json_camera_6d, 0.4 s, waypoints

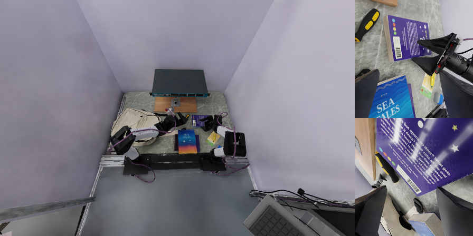R 222 50 1047, -34 -18 92, 29 91 29, 69. L 46 18 927, 58 -44 69, 66 -24 -71, 84. Camera 975, 3 -51 -86
{"right": {"position": [0.222, 0.050, 1.047], "rotation": [0.892, -0.370, 0.261, 0.293, 0.911, 0.289], "gripper": 0.069}, "left": {"position": [0.046, 0.018, 0.927], "rotation": [-0.477, -0.867, -0.146, 0.658, -0.241, -0.714], "gripper": 0.084}}

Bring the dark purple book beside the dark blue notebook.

{"right": {"position": [0.221, 0.045, 1.047], "rotation": [0.892, -0.365, 0.267, 0.280, 0.909, 0.308], "gripper": 0.070}, "left": {"position": [0.072, 0.013, 0.957], "rotation": [-0.668, -0.720, 0.188, 0.461, -0.599, -0.655], "gripper": 0.084}}
